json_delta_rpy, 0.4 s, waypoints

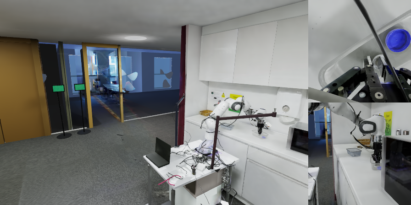R 627 -236 17, 0 -1 -100, -77 -63 1, 18. Camera -1462 -1264 862, 47 85 -22, 87 -49 0

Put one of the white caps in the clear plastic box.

{"arm": {"position": {"x": -3.2, "y": 3.5, "z": 53.0}, "rotation": {"roll": 0.0, "pitch": 0.2, "yaw": 0.0}}}
